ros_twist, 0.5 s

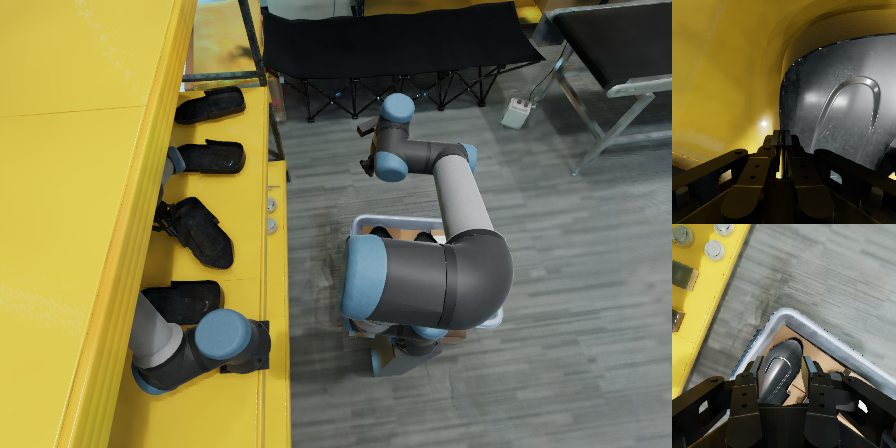R 455 -189 207, 16 7 -98, 40 -92 0, 34. L 390 505 50, -42 -29 -86, 60 -80 -2, 3. Camera -180 -26 1044, 48 -2 -88, -9 -100 -2

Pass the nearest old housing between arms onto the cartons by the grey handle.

right_twist: {linear: {x: 0.000, y: 0.000, z: 0.000}, angular: {x: 0.00, y: 0.00, z: 0.00}}
right_gripper: {position: 0.034}
left_twist: {linear: {x: 0.057, y: -0.030, z: 0.090}, angular: {x: -0.01, y: -0.01, z: -0.15}}
left_gripper: {position: 0.000}
